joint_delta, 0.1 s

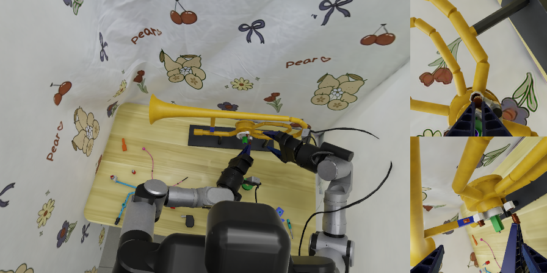R joints -26 -31 -10 -100 -72 74 -39, 493 -166 254, 58 63 -52, -36 -37 -86, 80. L joints -59 18 -86 -80 -37 57 99, 500 -108 157, 86 -44 -25, 0 50 -87, 9. Camera 20 56 1292, 41 2 -91, 7 -100 1

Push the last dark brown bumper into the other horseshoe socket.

R500500500500500500500499 L495492505513506499499491
